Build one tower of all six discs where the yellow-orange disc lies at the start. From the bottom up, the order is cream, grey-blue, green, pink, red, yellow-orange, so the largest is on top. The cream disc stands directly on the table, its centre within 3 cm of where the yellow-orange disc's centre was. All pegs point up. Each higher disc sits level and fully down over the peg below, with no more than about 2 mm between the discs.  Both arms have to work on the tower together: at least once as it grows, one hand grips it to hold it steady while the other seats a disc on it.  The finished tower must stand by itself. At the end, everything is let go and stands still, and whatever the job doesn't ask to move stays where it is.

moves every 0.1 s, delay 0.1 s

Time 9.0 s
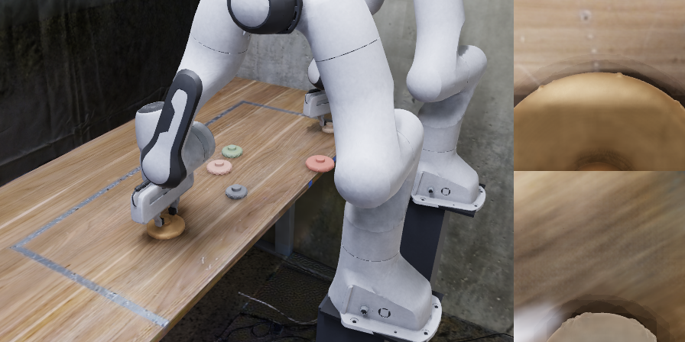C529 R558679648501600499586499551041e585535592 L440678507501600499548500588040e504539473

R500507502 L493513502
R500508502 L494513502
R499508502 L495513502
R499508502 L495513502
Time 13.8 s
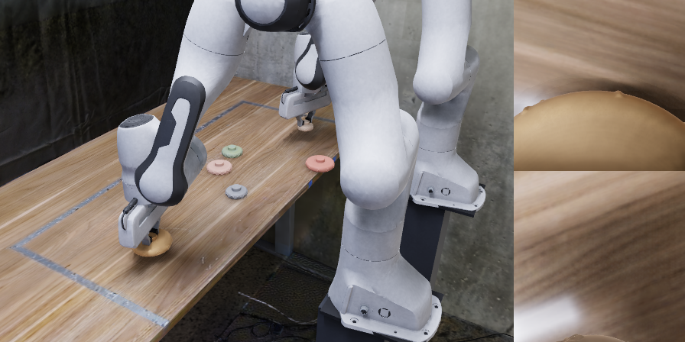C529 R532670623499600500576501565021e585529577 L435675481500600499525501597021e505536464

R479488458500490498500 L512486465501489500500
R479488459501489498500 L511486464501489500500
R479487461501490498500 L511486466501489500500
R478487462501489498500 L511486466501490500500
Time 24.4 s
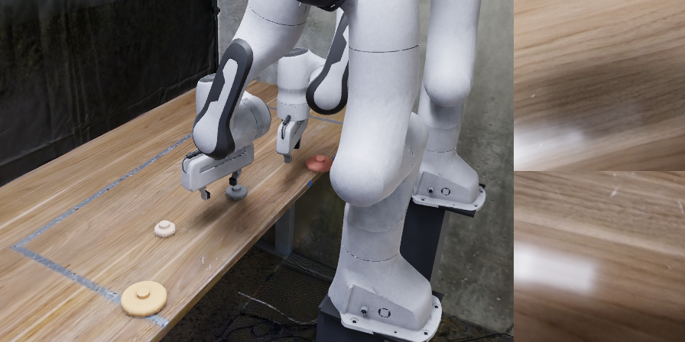C529 R524667572501600499535501594076e590525560 L474664520500600502575499567076e527526467

R549489527501506501500 L523499533498512500500
R539489520501504501500 L518500523497508499500
R534489516 L515500518497505499500
R530490512 L513499514496502499500
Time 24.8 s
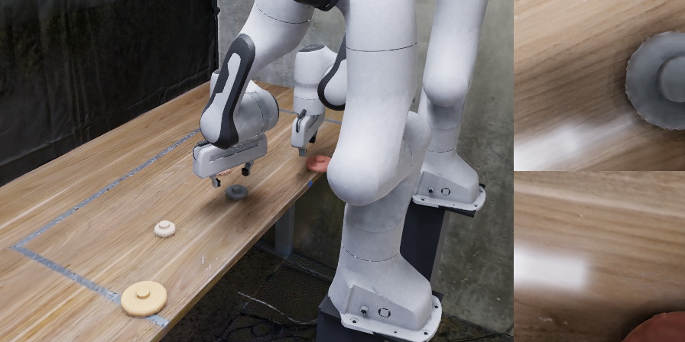C529 R533667579501600499539500592076e595523560 L480664530499600503581499559076e528527470

R528491511 L512499512496501499500
R526492510 L512498511496501499500
R523492508 L511498508496501499500
R520492506 L510497505496500500500
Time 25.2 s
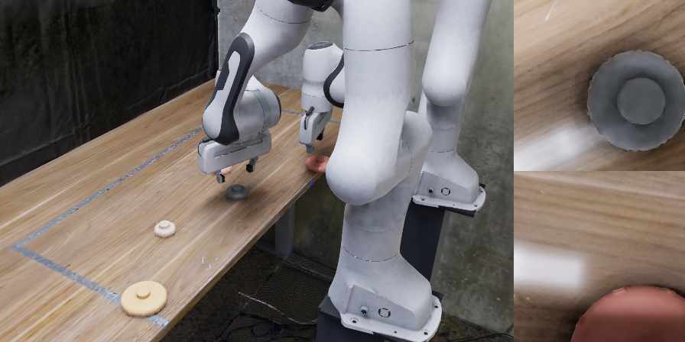C529 R538666582501600499540500592076e598522560 L482665536500600503582498557076e527528472

R519492505 L509497503496500500500
R518492505 L509497502496500500500
R518492505 L509497502496500499500
R518493505 L509497502496499499500
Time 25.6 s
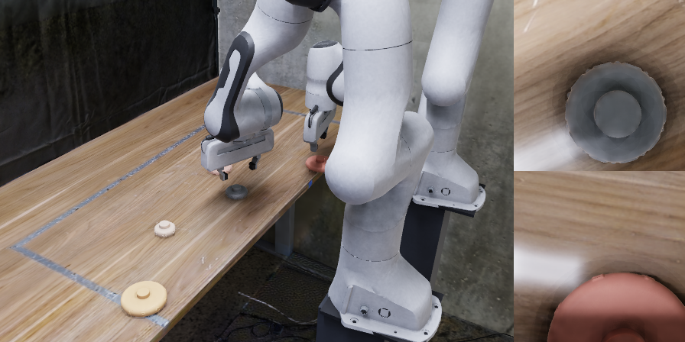C529 R541666584500600499540500592076e600522560 L484665539499600504582498557076e527528474

R516493503 L507497500496499499500
R514493501 L506497497496499499500
R511493500 L505497495496500500500
R510493499 L505497494496500500500
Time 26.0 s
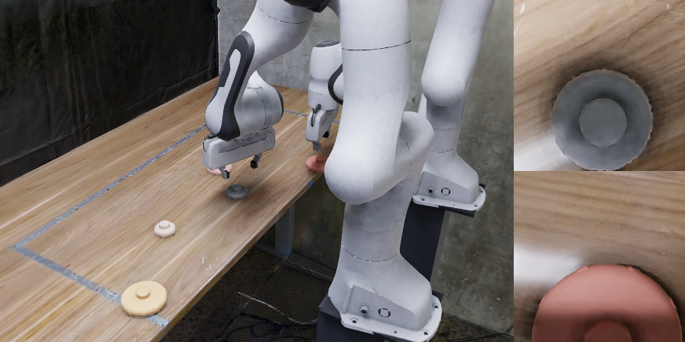C529 R543666585500600499540500591076e601522560 L484665541500600504582498557076e527529474

R510493499 L505497493496500500500
R510493499 L505497493496499500500
R509493499 L504496494496499500500
R506494499 L503495496
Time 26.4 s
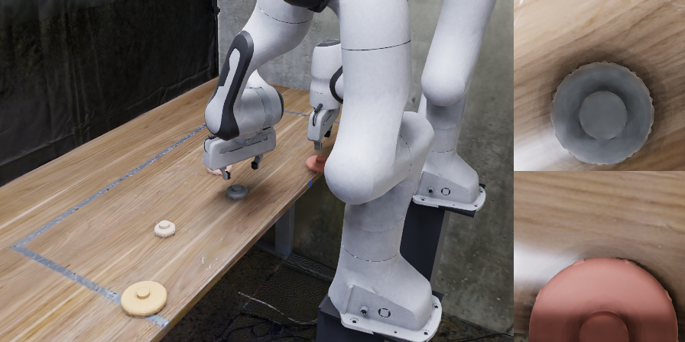C529 R545665585500600500541500591076e603522560 L485665540500600501582499557076e527529474

R503496498 L501494497
R501498498 L501495498
L500496498
R499501499 L501498498
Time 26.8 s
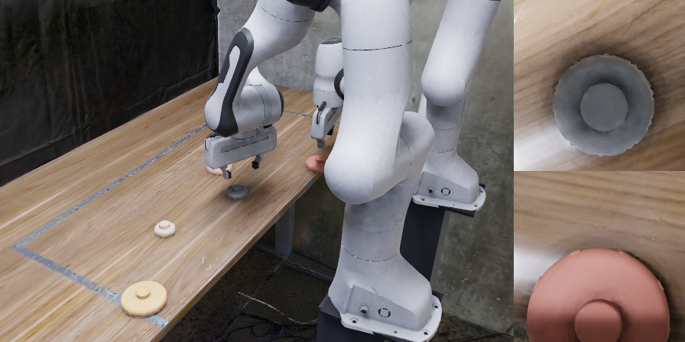C529 R546664585499600500540500592076e606521559 L485664539500600500582500558076e527528474

R498501499 L501500498
R498501500 L501501498
R498501500 L501501498
R497501500 L501501498
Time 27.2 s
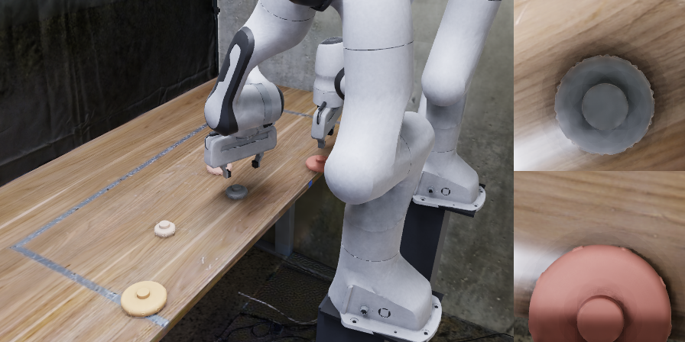C529 R546664585500600500539500592076e607521558 L485664539500600499582501558076e528528473

R497501500
R497501500
R498501501
R499502501
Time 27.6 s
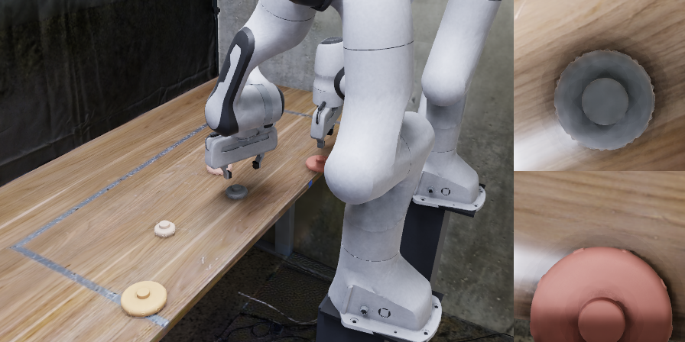C529 R545664585500600500540500592076e607521558 L486664539500600499582501557076e528528473

R499502500
R500502500
R500502500
hold
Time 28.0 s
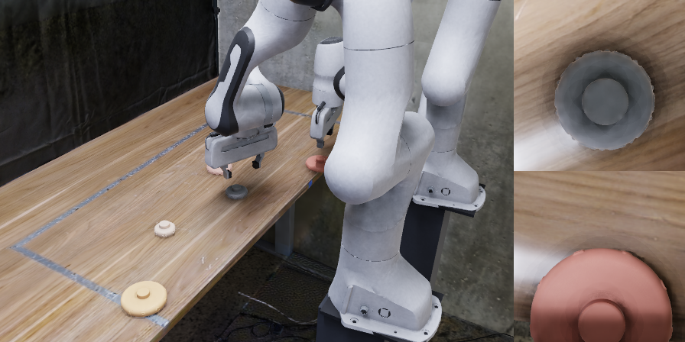C529 R545664585500600500540500592076e606521559 L486664539500600499582501557076e528528473

hold
hold
hold
hold
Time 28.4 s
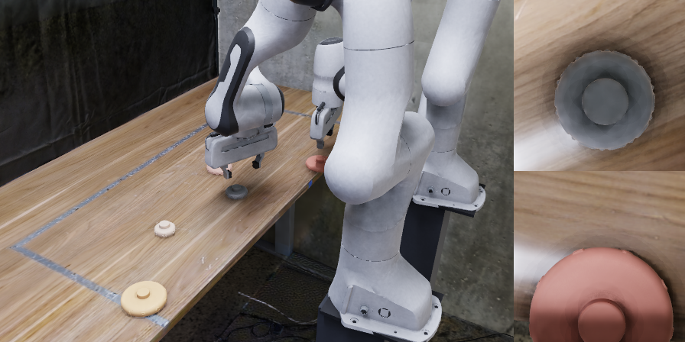C529 R545664585500600500540500592076e606521559 L486664539500600499582501557076e528528473

hold
L498506504501500500495
L496511507501500500495
L493521513501501500491
L491530518500500499491
L491528517500500499495
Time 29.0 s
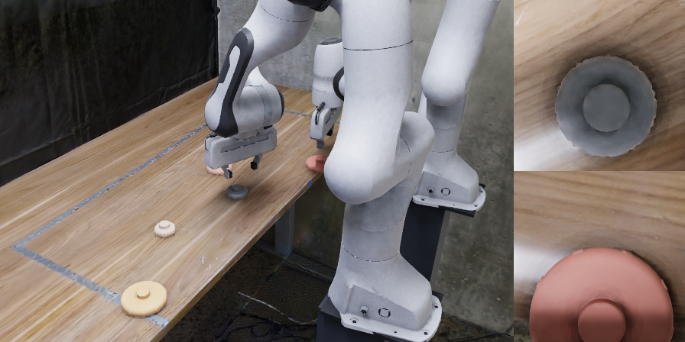C529 R545664585500600500540500592076e606521559 L485666540499600500582501557056e526529475

L490531519500500499491
L489530519500500499491
L489528519500500499491
L491527517500499499496
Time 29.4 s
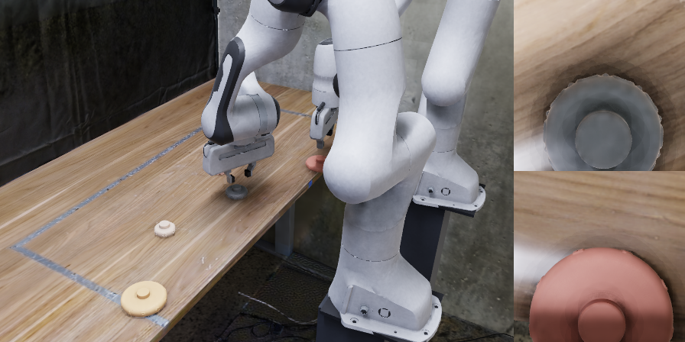C529 R545664585500600500540500592076e606521559 L484671542499600500582501557044e522532479

L492524515500499499492
L493522513500500499505
L494517511
L495516509
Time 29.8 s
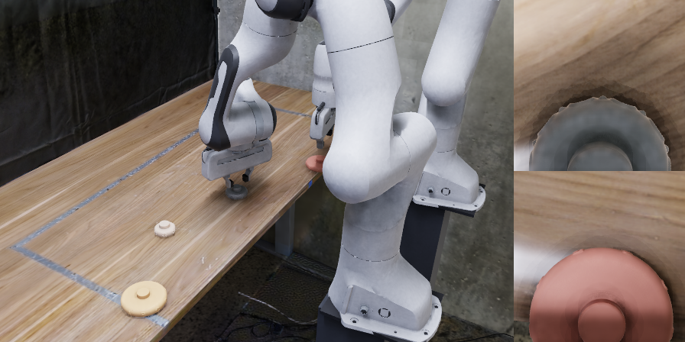C529 R545664585500600500540500592076e606521559 L483677545500600500582500557039e519536484

L495516508
L496514507
L496515507
L496516507
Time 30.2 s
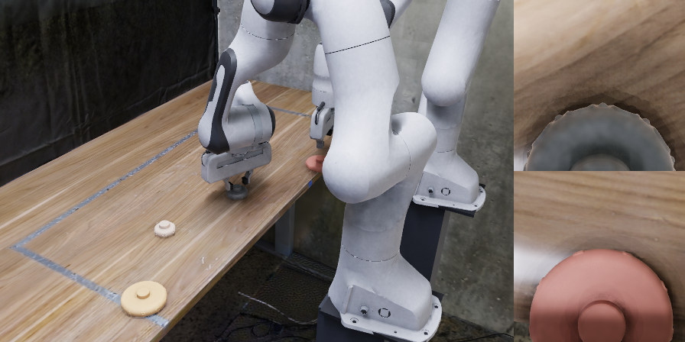C529 R545664585500600500540500592076e606521559 L482678545500600500582500557039e517537485

L496514507
L496512507
L496510507
L496508507
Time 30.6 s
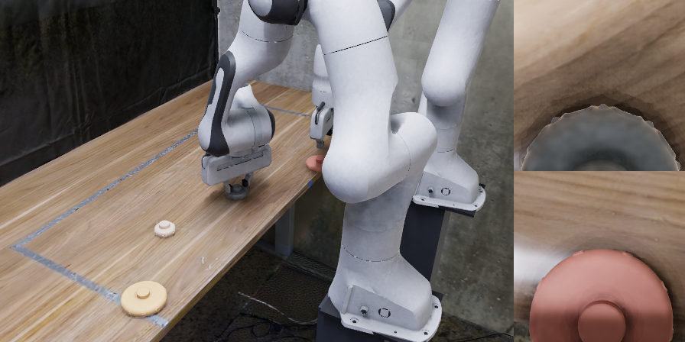C529 R545664585500600500540500592076e606521559 L482680545500600500582500557039e516538486

L497507506
L498506504
L499503502
hold
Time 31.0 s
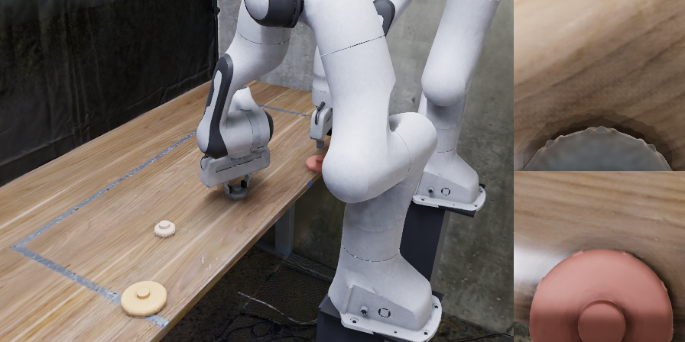C529 R545664585500600500540500592076e606521559 L481682547500600500582500557039e515540488

hold
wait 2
L500499499500500500495
L500499499500500500495
L500499499500500500491
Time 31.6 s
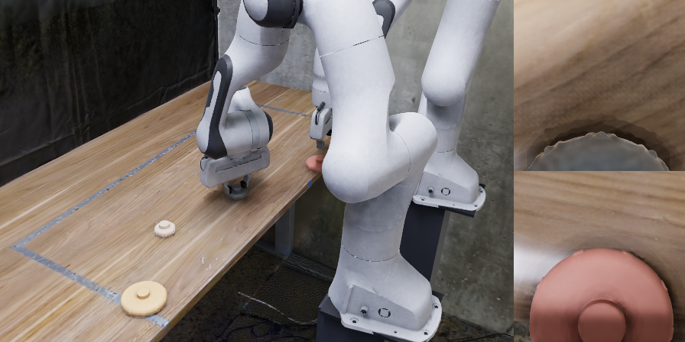C529 R545664585500600500540500592076e606521559 L481682547500600500582500557034e515540488

L500499499500500500491
L500499499500500500495
L501500498500500500491
L500500498499499500495
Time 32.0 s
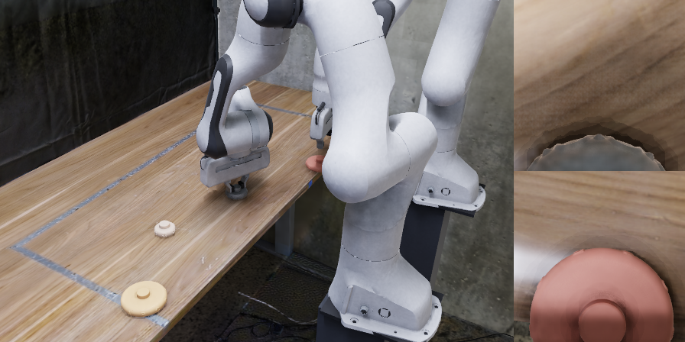C529 R545664585500600500540500592076e606521559 L481682547500600500582500557021e515540488

L500500498499499500491
L501500498500500500495
L501500499500500500495
L501493499500500500495
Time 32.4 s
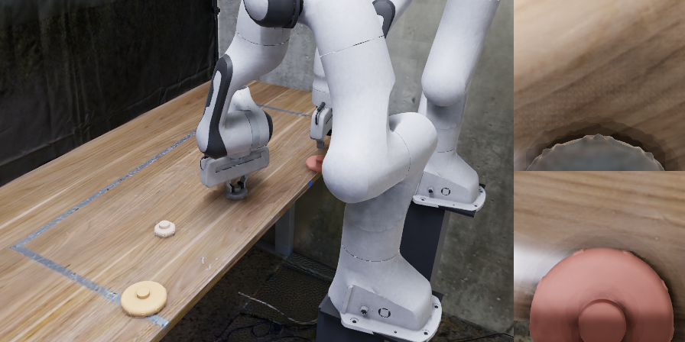C529 R545664585500600500540500592076e606521559 L481682547500600500582500557021e515540487

L501487498500500500506
L500473497
L499461495
L494454486499498499500
L491452478499495499500
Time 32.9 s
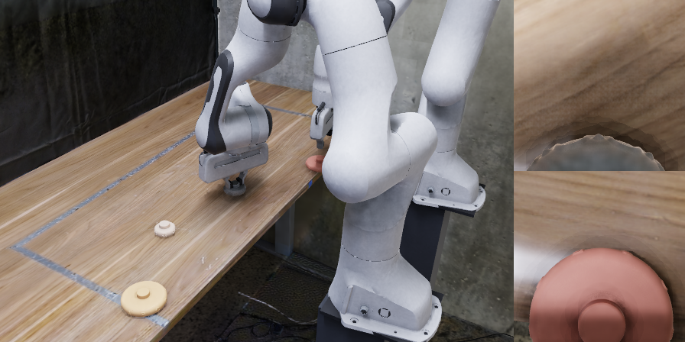C529 R545664585500600500540500592076e606521559 L480678547499600501582501558021e517538485

L487459469499493498500
L484467463499491498500
L483477460500490498500
L482483459500489498500
